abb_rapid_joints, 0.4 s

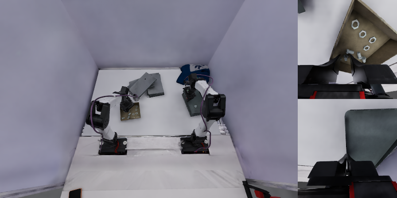R joints 1 104 77 -55 -2 -8, 333 -294 77, 14 5 -99, 17 -99 -2, 2. L joints -15 95 53 -37 8 37, 276 228 22, 14 -19 -97, -80 -61 1, 34. Camera -167 40 969, 50 -1 -87, -1 -100 0
T_ROB_R: MoveAbsJ [0.9,104.1,77.4,-54.7,-2.4,-8.0], vmax, fine, tool0;
T_ROB_R: g_MoveTo 1.8;
T_ROB_L: MoveAbsJ [-14.8,95.3,53.3,-37.0,8.5,37.1], vmax, fine, tool0;
T_ROB_L: g_MoveTo 34.3;

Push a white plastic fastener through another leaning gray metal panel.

T_ROB_R: MoveAbsJ [1.1,104.2,77.5,-54.4,-1.4,-8.2], vmax, fine, tool0;
T_ROB_R: g_MoveTo 0.0;
T_ROB_L: g_MoveTo 33.5;
